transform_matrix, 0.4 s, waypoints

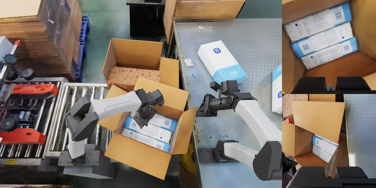R 180 -240 425, 23 58 -78, -11 -78 -61, 0. L 138 36 376, -6 -13 -99, -64 -76 14, 0. Camera -122 46 1212, 48 -1 -88, -2 -100 0
right matrix: 0.967 -0.106 0.234 0.180 -0.225 -0.784 0.578 -0.240 0.122 -0.611 -0.782 0.425; gripper: 0.000
left matrix: 0.770 -0.636 -0.056 0.138 -0.637 -0.759 -0.131 0.036 0.041 0.137 -0.990 0.376; gripper: 0.000

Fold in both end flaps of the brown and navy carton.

right matrix: 0.964 -0.114 0.239 0.183 -0.235 -0.785 0.573 -0.241 0.122 -0.609 -0.784 0.425
left matrix: 0.775 -0.631 -0.041 0.138 -0.630 -0.765 -0.133 0.036 0.053 0.129 -0.990 0.376
